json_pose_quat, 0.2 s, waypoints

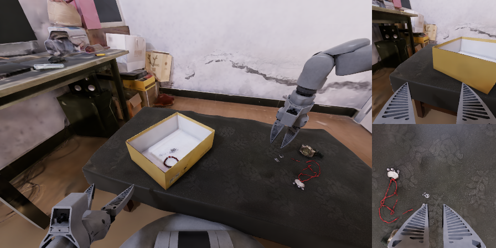R 538 -386 84, 4 1 -100, 69 72 3, 33. L 323 265 74, 91 1 -41, 0 -100 -2, 119. Base. Camera 42 24 538, 81 0 -58, 0 -100 0
{"right": {"position": [0.538, -0.386, 0.084], "rotation": [0.015, 0.372, 0.928, 0.012], "gripper": 0.033}, "left": {"position": [0.323, 0.265, 0.074], "rotation": [0.009, -0.839, 0.007, -0.544], "gripper": 0.119}, "base": [0.000, 0.000, 0.000]}

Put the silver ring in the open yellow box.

{"right": {"position": [0.537, -0.397, 0.080], "rotation": [0.012, 0.371, 0.928, 0.009]}, "base": [0.000, 0.000, -0.001]}
